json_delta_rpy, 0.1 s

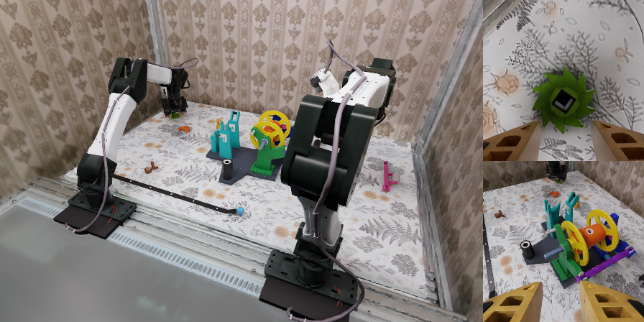R 266 -204 274, 42 79 -45, 89 -46 1, 27. L 572 427 23, 37 35 -86, 71 -70 2, 39. Camera -405 -304 598, 76 31 -58, 38 -92 0

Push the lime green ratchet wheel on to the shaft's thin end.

{"right": {"grip": 0.30}, "left": {"position": {"x": 2.0, "y": 1.2, "z": 1.1}, "rotation": {"roll": 0.0, "pitch": 0.1, "yaw": 0.5}, "grip": 0.42}}
